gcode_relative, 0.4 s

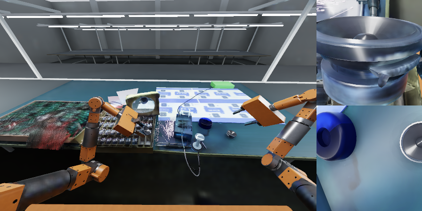R 550 -528 183, 49 26 -83, -54 -66 -52, 84. L 472 93 150, 0 -71 -71, -100 0 0, 59. Base. Camera 54 0 612, 83 0 -56, 0 -100 0

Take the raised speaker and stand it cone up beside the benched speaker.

T1 G91 G1 X0.6 Y3.9 Z6.1 A1.5 B-1.4 C0.0 S83.8
T2 G91 G1 X0.0 Y0.0 Z0.0 A0.0 B0.0 C0.0 S18.3
